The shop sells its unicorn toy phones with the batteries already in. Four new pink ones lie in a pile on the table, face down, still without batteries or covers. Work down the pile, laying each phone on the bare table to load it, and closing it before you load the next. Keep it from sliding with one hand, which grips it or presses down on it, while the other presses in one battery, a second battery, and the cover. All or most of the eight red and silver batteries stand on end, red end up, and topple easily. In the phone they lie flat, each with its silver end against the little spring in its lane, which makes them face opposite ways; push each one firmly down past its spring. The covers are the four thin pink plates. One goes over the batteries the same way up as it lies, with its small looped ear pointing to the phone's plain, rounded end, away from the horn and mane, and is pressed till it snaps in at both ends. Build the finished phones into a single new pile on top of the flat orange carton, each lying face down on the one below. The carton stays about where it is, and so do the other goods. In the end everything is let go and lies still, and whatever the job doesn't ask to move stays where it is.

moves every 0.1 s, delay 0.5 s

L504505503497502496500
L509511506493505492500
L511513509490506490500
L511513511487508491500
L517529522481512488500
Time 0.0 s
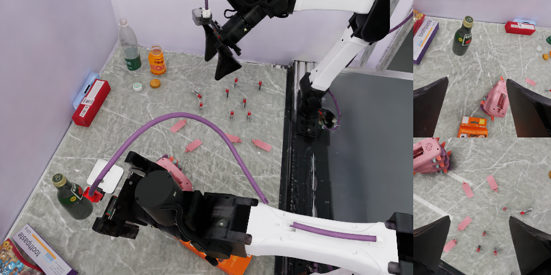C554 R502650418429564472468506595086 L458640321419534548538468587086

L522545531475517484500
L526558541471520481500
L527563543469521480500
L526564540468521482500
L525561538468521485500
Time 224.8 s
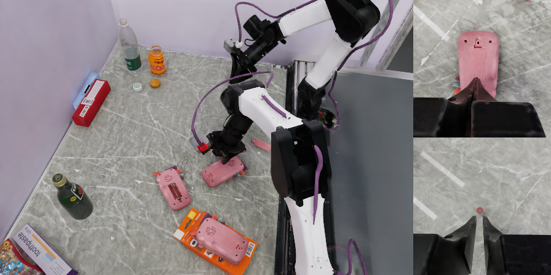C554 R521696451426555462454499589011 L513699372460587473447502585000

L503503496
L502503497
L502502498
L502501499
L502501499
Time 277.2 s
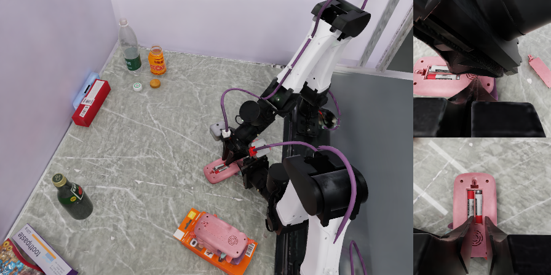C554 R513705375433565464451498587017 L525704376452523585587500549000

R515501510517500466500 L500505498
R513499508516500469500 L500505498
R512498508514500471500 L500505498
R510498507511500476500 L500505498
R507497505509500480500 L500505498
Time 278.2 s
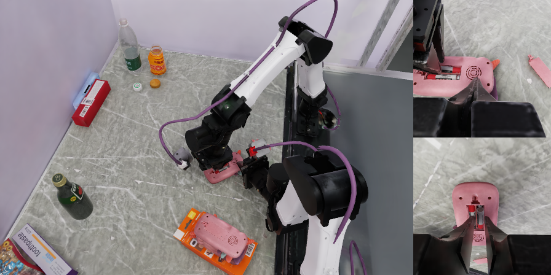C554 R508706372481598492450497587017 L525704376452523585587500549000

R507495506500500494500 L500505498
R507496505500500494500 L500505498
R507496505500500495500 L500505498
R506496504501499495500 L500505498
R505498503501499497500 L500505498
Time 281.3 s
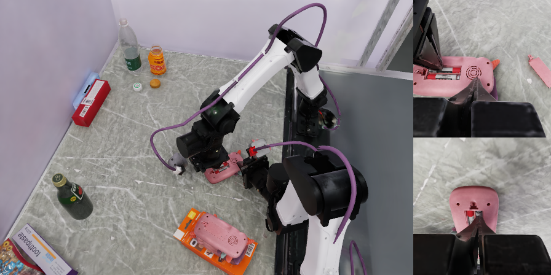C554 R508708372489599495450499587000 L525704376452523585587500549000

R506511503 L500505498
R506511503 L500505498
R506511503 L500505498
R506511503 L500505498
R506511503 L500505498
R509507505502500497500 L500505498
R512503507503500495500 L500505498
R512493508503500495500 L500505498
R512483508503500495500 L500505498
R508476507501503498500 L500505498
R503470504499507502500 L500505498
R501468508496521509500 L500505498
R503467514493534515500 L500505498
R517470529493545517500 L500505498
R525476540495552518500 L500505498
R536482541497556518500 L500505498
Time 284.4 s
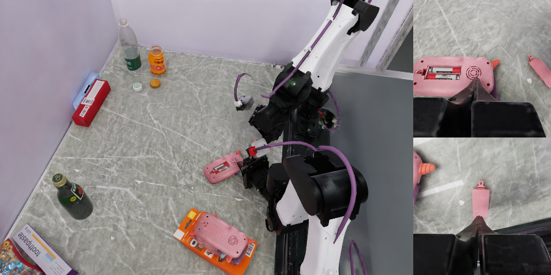C554 R547706396472595516546498589000 L525704376452523585587500549000

R496498503501502504500 L500505498
R497499502501501503500 L500505498
R498499502 L500505498
L500505498
L500505498
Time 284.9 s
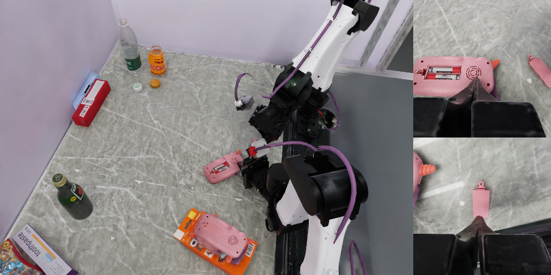C554 R547706396471594517546498589000 L525704376452523585587500549000

L500505498
L500505498
R499502499499500500540 L500505498
R496503498498500501540 L500505498
R495507498498500501534 L500505498
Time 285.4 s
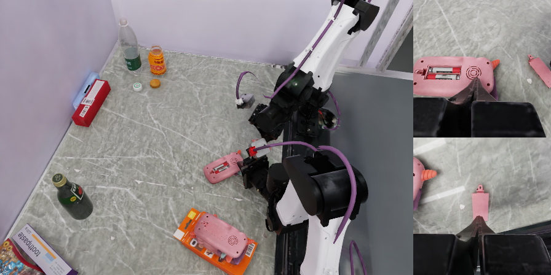C554 R546705397468593519548499588000 L525704376452523585587500549000

R493510498 L500505498
R494513499 L500505498
R495514502 L500505498
R496514504501500498500 L500505498
R498512504 L500505498
R499509503 L500505498
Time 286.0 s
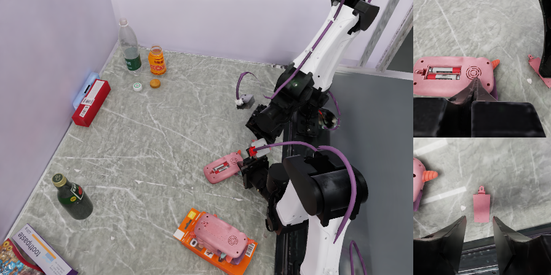C554 R545706397467593518548501588040 L525704376452523585587500549000

R500507503501499498500 L500505498
R500505503 L500505498
R500504502 L500505498
R500504502 L500505498
R501503502501499497500 L500505498
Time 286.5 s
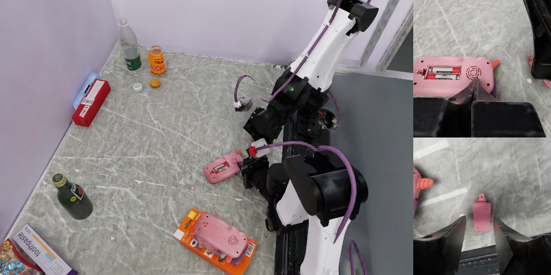C554 R544710397466593518549501587041 L525704376452523585587500549000

R501503502501499497500 L500505498
R501503502 L500505498
L500505498
L500505498
R501500497 L500505498
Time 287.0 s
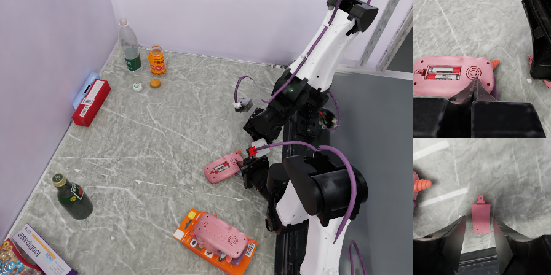C554 R544711398466593518549501587041 L525704376452523585587500549000

R501500497 L500505498
R500500498 L500505498
R500500498 L500505498
R500500498 L500505498
R500499498 L500505498
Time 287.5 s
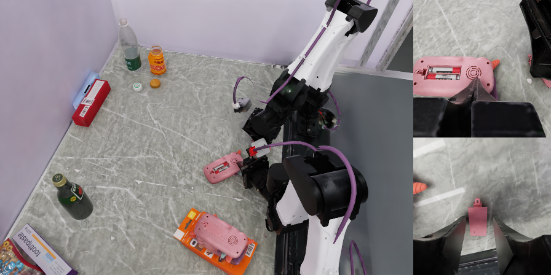C554 R544712399468593519548499588041 L525704376452523585587500549000

R500500498 L500505498
R500499498500500500478 L500505498
R500499498500500500478 L500505498
R500499498500500500484 L500505498
L500505498
L500505498
L500505498
R502494503501500499506 L500505498
R505488506503500498500 L500505498
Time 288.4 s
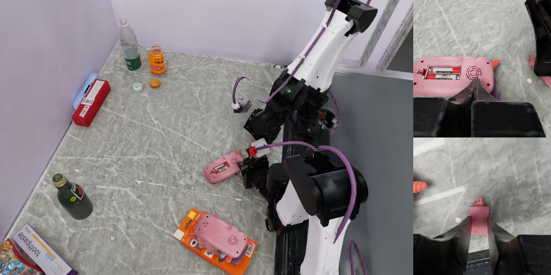C554 R544712398469593518548499588024 L525704376452523585587500549000

R498481501502495499500 L500505498
R490476497501491500500 L500505498
R467476491499481501500 L500505498
R449480488499473501500 L500505498
R436484484501466499500 L500505498
R432487477502461498500 L500505498
R441487470501452498500 L500505498
R452486467500446498500 L500505498
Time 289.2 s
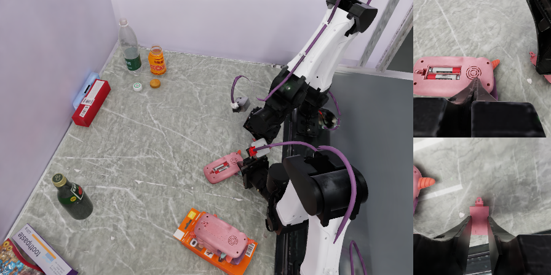C554 R543708397469594517544498590024 L525704376452523585587500549000

R464486465500445499500 L500505498
R469486463500446499500 L500505498
R476490465500457500500 L500505498
R484494468500466500500 L500505498
R495500473500479501500 L500505498
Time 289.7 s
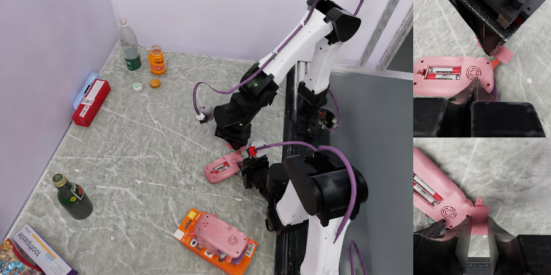C554 R520703389470595505508497600024 L525704376452523585587500549000

R503503474500487501500 L500505498
R505503481500492501500 L500505498
R502500486499495501500 L500505498
R498497492499497502500 L500505498
R496495494498498503500 L500505498
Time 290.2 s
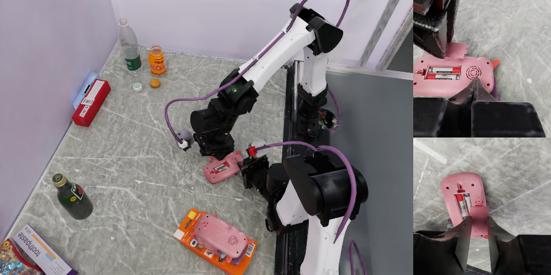C554 R508701377472595488459500591024 L525704376452523585587500549000

R496494495498498503500 L500505498
R496494495498498503500 L500505498
R496494495498498503500 L500505498
R495494495498498503500 L500505498
R496494495499498503500 L500505498
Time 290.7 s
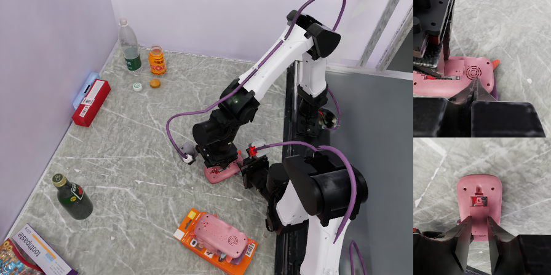C554 R511704372476596487452499587024 L525704376452523585587500549000

R496494496499499503500 L500505498
R497495496 L500505498
R497496498 L500505498
R497496500 L500505498
R498496500 L500505498
R499497501 L500505498
R499497501 L500505498
R500498501 L500505498
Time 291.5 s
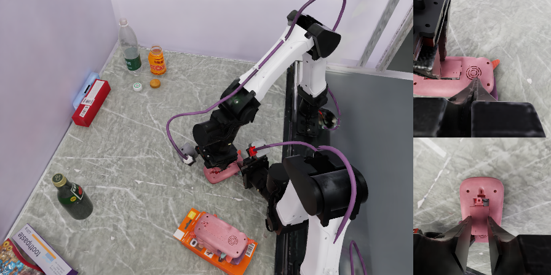C554 R510703371475596486450500587024 L525704376452523585587500549000

R500498501 L500505498
R500498501 L500505498
L500505498
L500505498
L500505498
L500505498
L500505498
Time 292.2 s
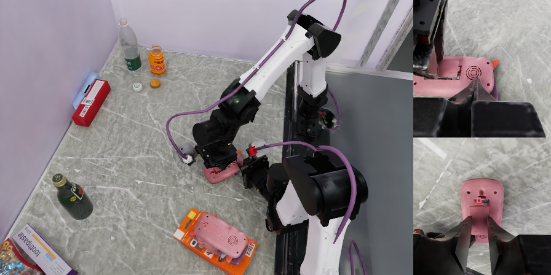C554 R510703370474595485450500587024 L525704376452523585587500549000

L500505498
L500505498
R499502501 L501505498
R497503502499500500500 L501505498
R497506502 L500505498
R496509503 L500505498
R499511502 L500505498
R501513503500500498500 L500505498
R503514505 L500505498
R504514506502500497500 L500505498
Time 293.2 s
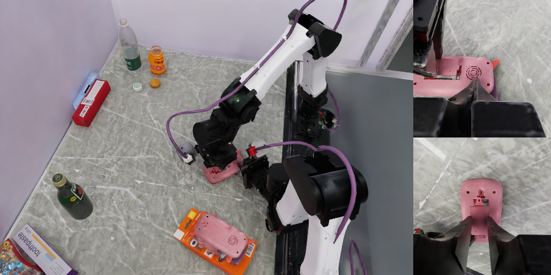C554 R509702370473595485450499587024 L525704376452523585587500549000

R505514506502500497500 L500505498
R505514506502500497500 L500505498
R505514506502500497500 L500505498
R504513506502500497500 L500505498
R504512505501500497500 L500505498
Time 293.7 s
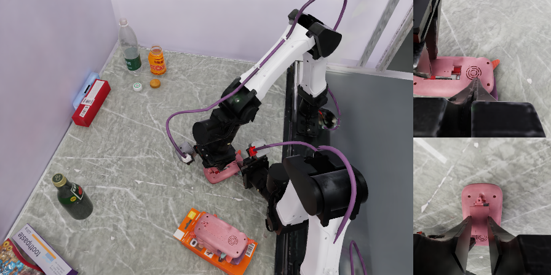C554 R508702369471594484450499587024 L525704376452523585587500549000

R502509503 L500505498
R501507502 L501505498
R500505502 L500505498
R500502501 L500505498
L500505498
L501505498
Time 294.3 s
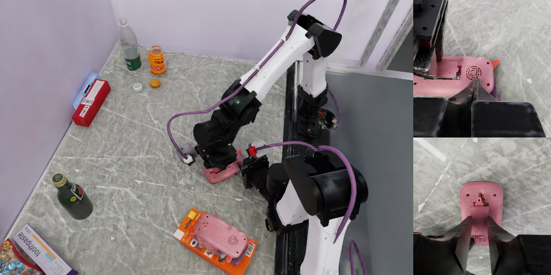C554 R509704370472595485450499587024 L525704376452523585587500549000

L501505498
L500505498
L500505498
L500505498
R500500500501500500514 L500505498
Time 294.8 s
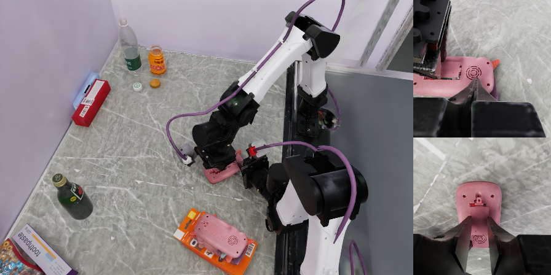C554 R509705371473595486451499587024 L525704376452523585587500549000

R500500500501500500510 L500505498
R500500500501500500507 L500505498
L500505498
L500505498
L500505498
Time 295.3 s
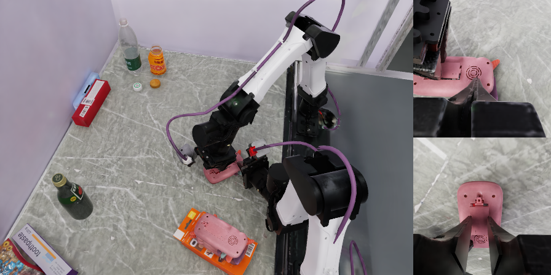C554 R509705371473595485450500587025 L525704376452523585587500549000

R505498503503500496500 L500505498
R510497507505500493500 L500505498
R510494506506500491500 L500505498
R507491504505499491500 L500505498
R502490501503499494500 L500505498
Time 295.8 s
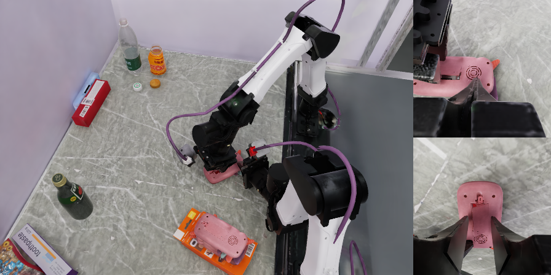C554 R509706371474595485450500587034 L525704376452523585587500549000

R498492498501499497500 L500505498
R499494499 L500505498
R500495499 L500505498
R500496499 L500505498
R500496499 L500505498
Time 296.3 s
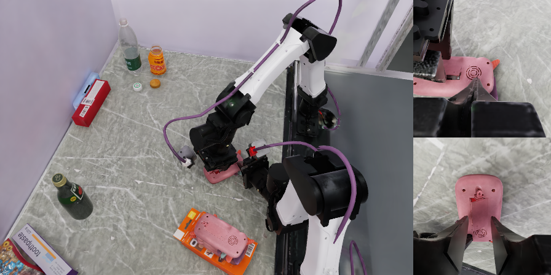C554 R511705372480598490450499587034 L525704376452523585587500549000

R499496499 L500505498
R499496499 L501505498
R499496499 L501505498
R500498499 L500505498
L500505498
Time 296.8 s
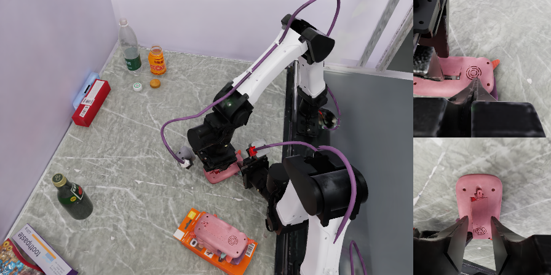C554 R511704372482598491450499586034 L525704376452523585587500549000

L500505498
L500505498
L500505498
L500505498
L501505498
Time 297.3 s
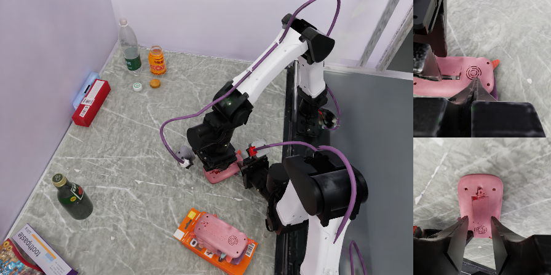C554 R511703372482598490449499586034 L525704376452523585587500549000

R500500500500501500477 L500505498
R499499500500501500477 L500505498
R500499500500501500484 L500505498
L500505498
L500505498
L500505498
R499502499 L500505498
R498503498499500501500 L500505498
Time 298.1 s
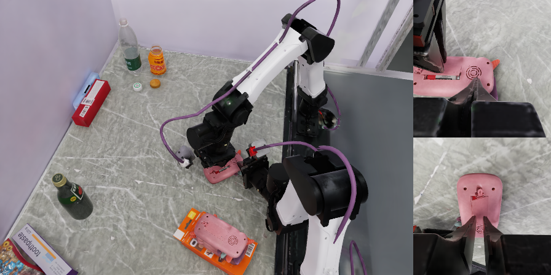C554 R511703372482598491449499586012 L525704376452523585587500549000

R497507498 L500505498
R496511497 L500505498
R497515498 L501505498
R498517499 L500505498
R501517501 L500505498
R504517503 L500505498
R505516504 L501505498
R506516505 L501505498
R506512505501500499500 L500505498
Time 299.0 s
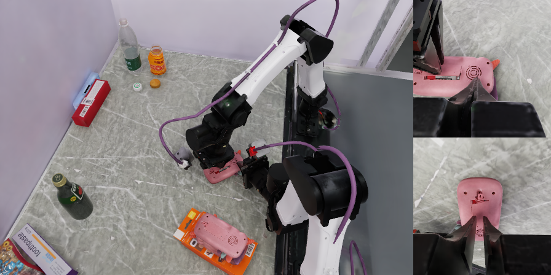C554 R510704371482598490449499586011 L525704376452523585587500549000

R506513505 L500505498
R506512505 L500505498
R507513505 L500505498
R506512505 L500505498
R507512505 L500505498
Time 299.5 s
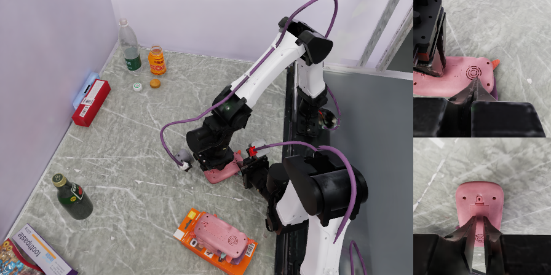C554 R510707371481598489449499586011 L525704376452523585587500549000

R506512505 L500505498
R507512505 L501505498
R507512505 L500505498
R507512505 L500505498
R506512505 L500505498
R507513505 L501505498
R507513505 L501505498
R507512505 L500505498
R507512505 L500505498
R510509507502500497500 L500505498
R513505510504500495500 L500505498
R513493510504500495500 L500505498
R513482510504500495500 L500505498
R509475512502502498500 L500505498
R501469511499504503500 L500505498
R499467530496512508500 L500504498
R500467549495519511500 L501504498
R507471570496523510500 L501506496495500499500
R508476579497524510500 L502508494492500498500
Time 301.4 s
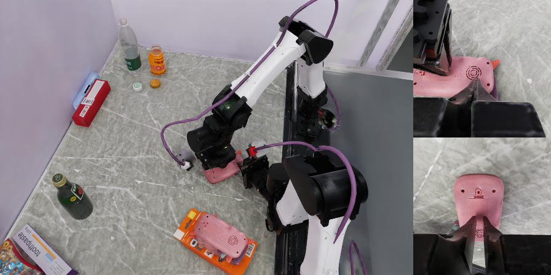C554 R512706373485598492450499586011 L525704376452523585587500549000

R508481580499523510500 L498503489491497497500
R509486580500521510500 L495498485490495496500
R509490579501519510500 L491498481489486494500
R509493579502517510500 L490499481489478492500
R508495575502516510500 L489497485491472491500
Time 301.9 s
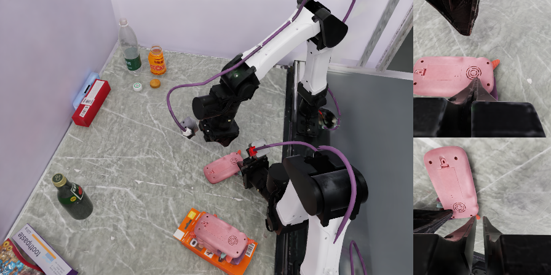C554 R514695389477597491466501594011 L525704376452523585587500549000

R507496570502515509500 L488494488493470492500
R505499552502512507500 L488492489495470492500
R503501537502509506500 L488487491498471493500
R502503520501504504500 L488484493499472493500
R502504511501502504500 L489482494500473494500
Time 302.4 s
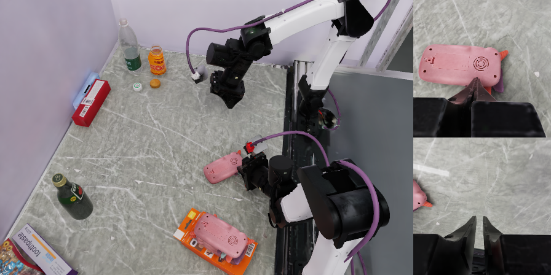C554 R518689422466594499499500600011 L524705372446538575582503557000

R500502506501500504500 L489481495501473494500
R499502502501499503500 L490477501504474495500
R498501500501498503500 L490476506506474496500
R498502500501498503500 L490475508507474497500
R498502501501498503500 L490474510508474497500
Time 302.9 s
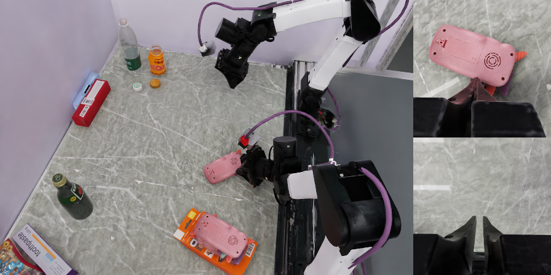C554 R520688440462592508518499598011 L524706370433552552564505577000

R498502501501498503500 L491475511509474497500
R499501501 L491476511511472495500
R499501500 L491478511513469494500
L489479510513466492500
L488480509513464491500
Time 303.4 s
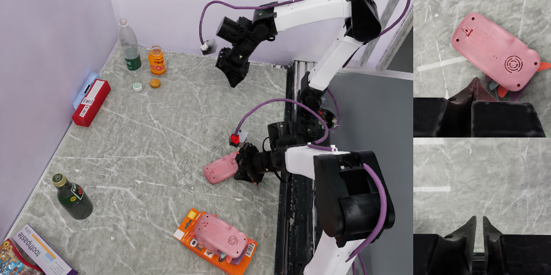C554 R521688441461592508519499598011 L522706365427565521538514591000

L489482509513463489500
L491483510513462488500
L490485514514463488500
L489486518515464489500
L488488520516469491500
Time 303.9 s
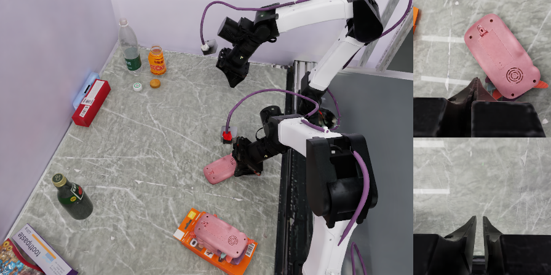C554 R520688442459591508518499598011 L521703365431572495509515598000

L487489522517474494500
L487489522517482498500
L486488524516488501500
L488488524515493503500
L488488524515495504500
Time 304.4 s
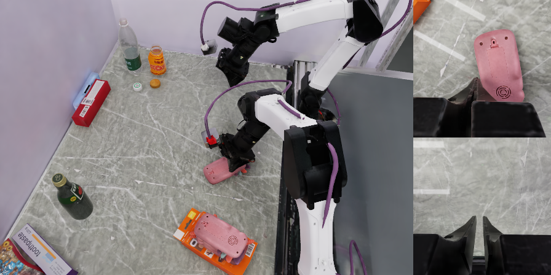C554 R520688442459591508518499598011 L517700367450582472469514594000

L489489522514496504500
L489489522513497504500
L488489522513497504500
L488489522513497504500
L489490521513498504500
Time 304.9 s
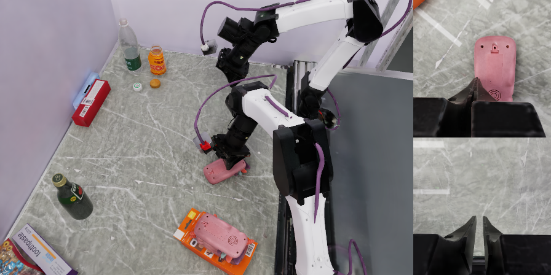C554 R520688442459591508518499598011 L516700368460585467454513588000

L491492518511498504500
L494493516509499504500
L496493512507500503500
L497492508505500502500
L499492505504501501500
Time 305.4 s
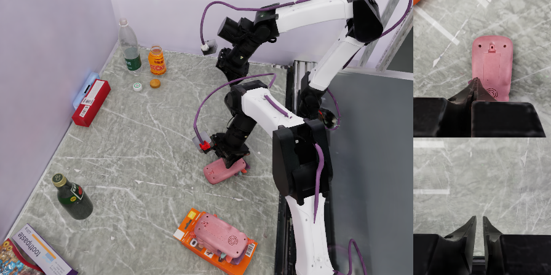C554 R520688442459591508518499598011 L515699369460586468452510587000

L500493502
L500496500
hold
L501504497
L501504497
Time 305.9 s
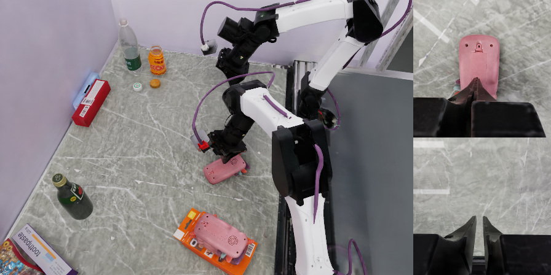C554 R520688442459591508518499598011 L513699373458587474451503587000

L501504497
L501504497
L501504497
L501504497
L501504497
L501504497
R500500500500500500540 L500506499499500500540
R500500500500500500540 L500507501500500500540
R500500500500500500540 L499511502500500501540
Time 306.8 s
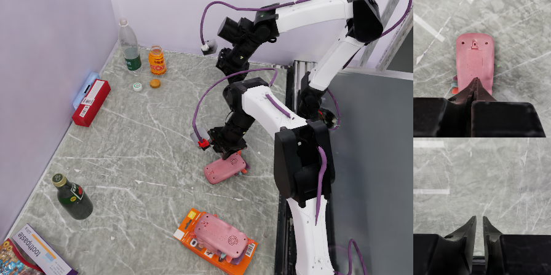C554 R520688442459591508518499598011 L513697374458588477451499587000

R500500500500500500537 L498514504501500501540
R500500500500500500532 L498518504501500501540
R500500500500500500517 L498520504501500501529
L498522503500500501508
L498522503
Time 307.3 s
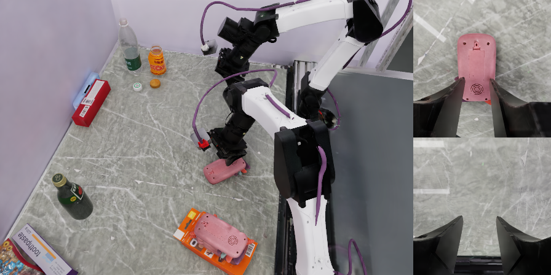C554 R520688442459591508518499598052 L513697374458588477451500587040

L499523502
L499523501
L499520500
L499518501499499500500
L499515501
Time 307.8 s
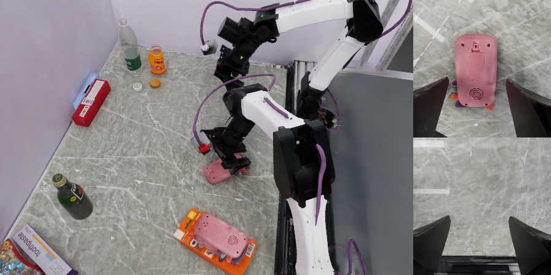C554 R520688442459591508518499598085 L513702374458588477451499587085

L499513500
L499510500
L499509500
L499508500
L499508500
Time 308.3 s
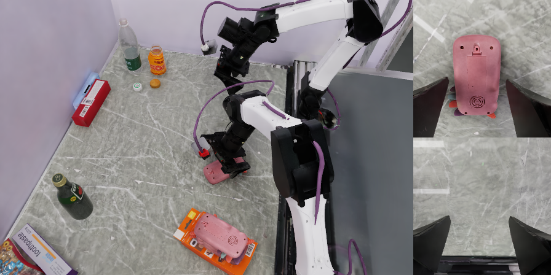C554 R520688442459591508518499598085 L513706373458588477451500587085

L499507500
L500506500
L500503500
hold
hold
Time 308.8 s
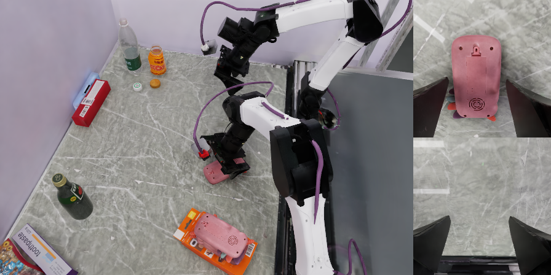C554 R520688442459591508518499598085 L513708374458588477451500587085

hold
L499499500500500500460
L499499500500500500460
L499499500500500500460
L500499500499500500460
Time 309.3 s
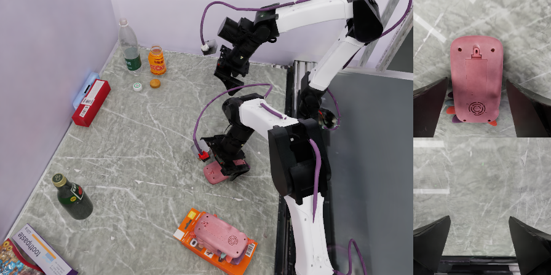C554 R520688442459591508518499598085 L513710373458587476451501587085

L500499500499500500460
L500499500499500500460
L500493499498502500490
L500487498498503500490
L498476496499512500490
